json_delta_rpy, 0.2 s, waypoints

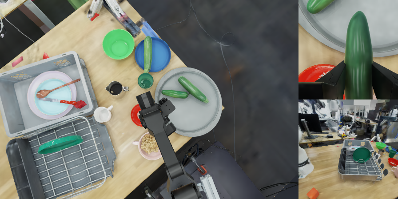R 337 -158 106, -1 -25 -97, -100 5 0, 23. Camera 331 -94 1054, 9 -8 -99, -65 -76 0

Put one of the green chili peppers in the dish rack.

{"arm": {"position": {"x": 2.6, "y": 28.5, "z": 48.6}, "rotation": {"roll": -0.3, "pitch": 0.2, "yaw": 5.0}, "grip": 0.22}}
